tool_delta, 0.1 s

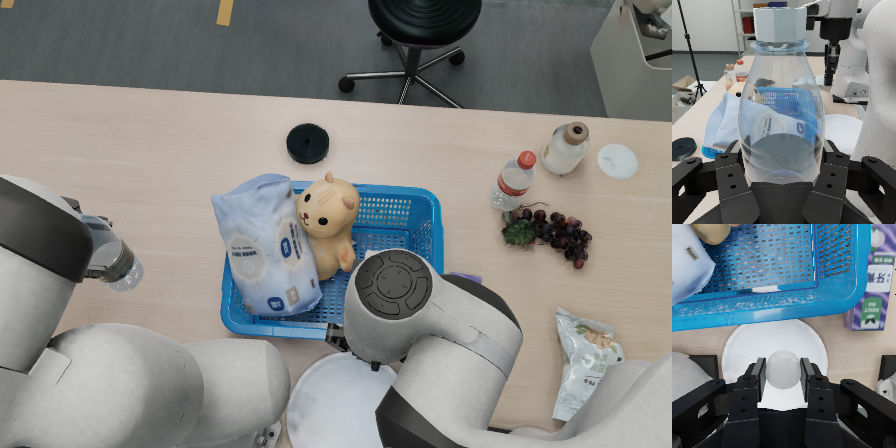R 52 859 158, 0 100 -1, 99 0 -17, 29. L -323 772 284, 94 34 2, 2 0 -100, 55. Camera 1055, 0 92 38, 100 0 0

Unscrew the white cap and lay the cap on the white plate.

R492498535501500500471 L466510495500500500461
